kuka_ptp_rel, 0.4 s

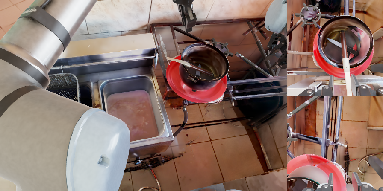R joints -111 -89 -105 -73 92 66, 410 -584 1105, 6 0 -100, -100 -5 -6, 34. L joints -122 -129 -46 -86 73 57, 562 -309 1162, -3 -32 -95, -100 1 3, 31. Camera 74 -27 1630, 46 -16 -87, -20 -98 7

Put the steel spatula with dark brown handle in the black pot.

R: GRIP(33.2)
L: PTP_REL {A1 -0.01, A2 0.00, A3 0.10, A4 -0.10, A5 0.00, A6 -0.01}
L: GRIP(31.3)
